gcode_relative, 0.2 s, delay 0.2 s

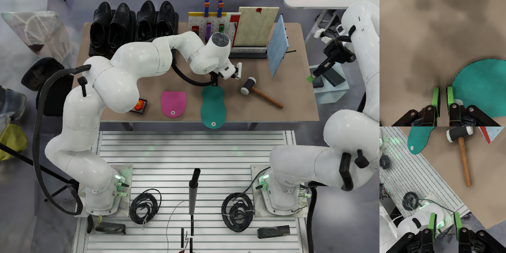R 334 -476 251, -24 47 -85, 62 -60 -51, 26. L 467 -109 14, 9 0 -100, -100 2 -9, 10. Camera -262 12 1175, 39 0 -92, 0 -100 0

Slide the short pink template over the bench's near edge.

T1 G91 G1 X0.0 Y0.0 Z0.0 A0.0 B0.0 C0.0 S25.8
T2 G91 G1 X-0.9 Y17.0 Z14.4 A0.0 B0.0 C0.0 S9.6
